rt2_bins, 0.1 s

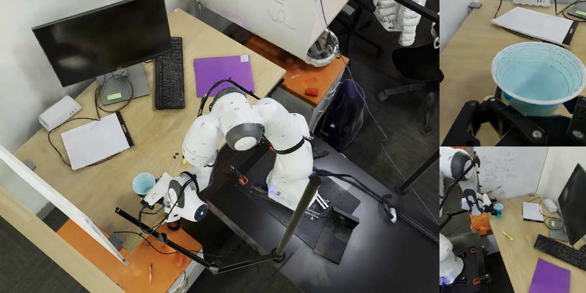R 410 418 80, 86 11 -50, 14 -99 2, 82. Camera -263 709 1733, 31 -34 -89, -75 -66 0

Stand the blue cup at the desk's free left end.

0 128 128 124 128 128 128 17
